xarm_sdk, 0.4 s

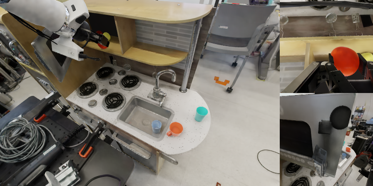R 646 84 302, 66 5 -75, -6 100 2, 44. Camera 287 -381 602, 50 41 -76, 55 -83 -9
arm.set_servo_cartesian([645.9, 84.4, 301.7, 178.8, 41.2, -177.6])
arm.set_gripper_position(422)

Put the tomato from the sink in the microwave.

arm.set_servo_cartesian([712.1, 92.8, 274.4, 180.3, 43.4, -179.8])
arm.set_gripper_position(37)
